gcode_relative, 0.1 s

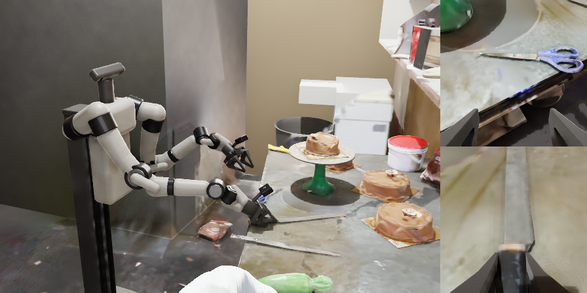R 718 35 12, 68 49 -54, 59 -81 1, 22. L 510 304 82, 84 -22 -50, -25 -97 0, 58. Base. Camera 1191 -1469 871, -39 85 -34, 91 42 0

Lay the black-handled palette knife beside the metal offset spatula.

T1 G91 G1 X-2.4 Y-2.3 Z5.2 A0.1 B0.8 C-0.2 S0.0
T2 G91 G1 X0.0 Y0.0 Z0.0 A0.0 B0.0 C0.0 S59.7
